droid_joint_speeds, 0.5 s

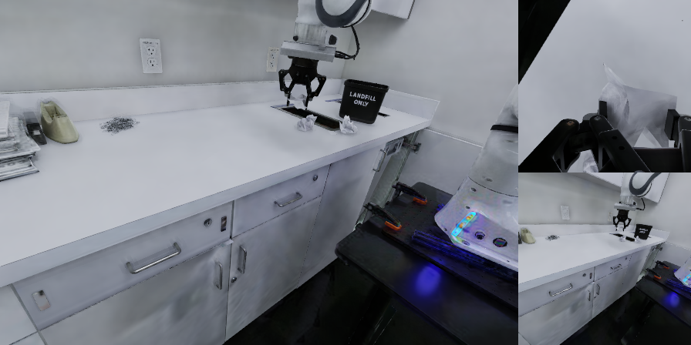R joints 10 0 4 -129 -4 131 73, 513 118 138, 3 -4 -100, 84 55 0, 52. Camera 28 756 327, 60 -63 -49, -67 -73 10

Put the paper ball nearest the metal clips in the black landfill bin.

[-0.24, -0.01, -0.28, 0.11, -0.05, -0.06, -0.48, 0.86]
